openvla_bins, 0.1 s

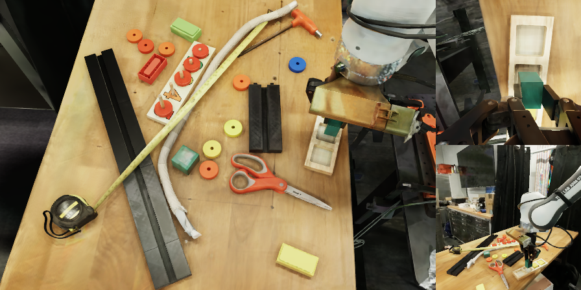R 216 -47 708, 3 45 89, -95 -26 17, 23. Camera 685, -1 -44 -90

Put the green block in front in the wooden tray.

128 128 128 128 128 128 0
